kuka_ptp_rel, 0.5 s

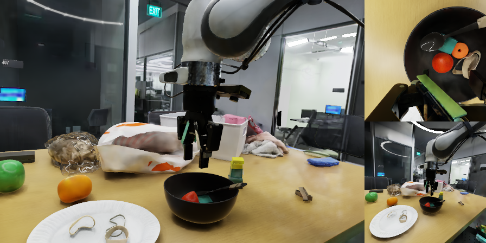R joints 15 -25 -6 -148 -6 125 -59, 393 52 124, 0 -2 -100, -95 31 -1, 55. Camera 97 478 279, 62 -77 -13, -77 -63 6

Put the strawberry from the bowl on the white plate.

PTP_REL {A1 -0.83, A2 0.13, A3 0.83, A4 -0.05, A5 0.54, A6 0.18, A7 -0.38}
GRIP(54.5)
